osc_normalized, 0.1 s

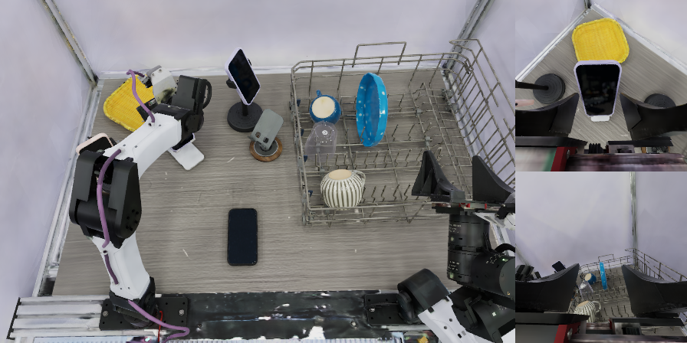R 177 -308 373, 89 -9 44, 1 -98 -21, 87. L 469 269 136, 64 55 -53, 64 -77 -1, 86. Camera -161 16 945, 50 2 -87, -1 -100 -3

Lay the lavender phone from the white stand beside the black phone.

[0.000, 0.000, 0.000, 0.000, 0.000, 0.000, -1.00, 0.002, 0.012, -0.007, 0.000, 0.000, 0.000, -1.00]
